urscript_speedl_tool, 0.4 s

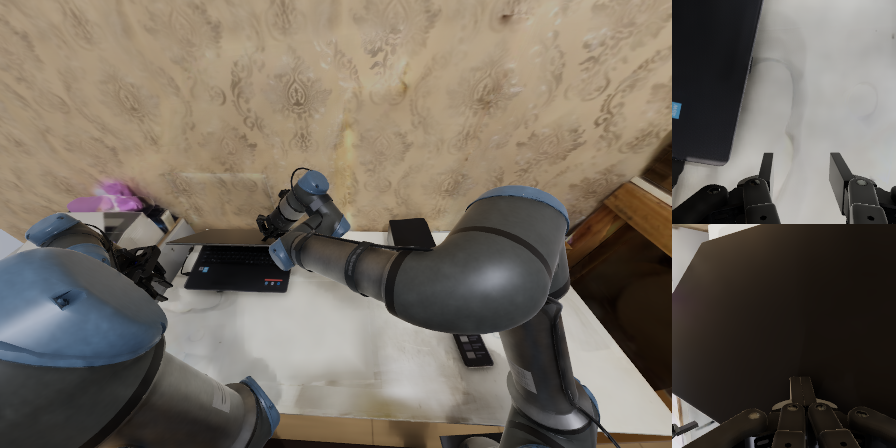R -268 559 515, -66 75 6, 75 66 -4, 1. L -552 605 340, 17 98 6, 17 3 -98, 40. Camera 753, -3 70 72, 100 4 0

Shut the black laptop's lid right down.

speedl(in_tool([-0.016, 0.118, 0.135, 0.14, -0.51, -0.02]), a=5) # right
rq_move(251) # right
speedl(in_tool([-0.055, -0.157, 0.023, -0.11, -0.06, 0.30]), a=5) # left
rq_move(141) # left
